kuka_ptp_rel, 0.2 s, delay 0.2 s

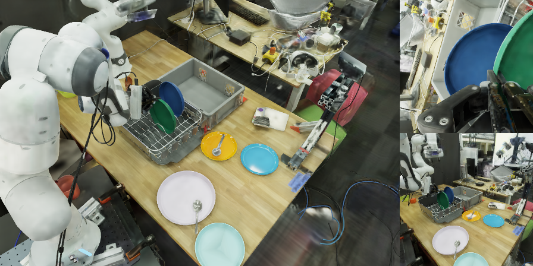R joints 9 25 35 -133 -127 125 35, 522 348 215, 89 2 -45, -41 -39 -82, 3. Camera 156 -480 1048, 38 51 -77, 81 -59 0

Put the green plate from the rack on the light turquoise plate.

PTP_REL {A1 -1.26, A2 -4.01, A3 0.76, A4 -0.13, A5 2.68, A6 3.26, A7 -2.44}
GRIP(0.0)
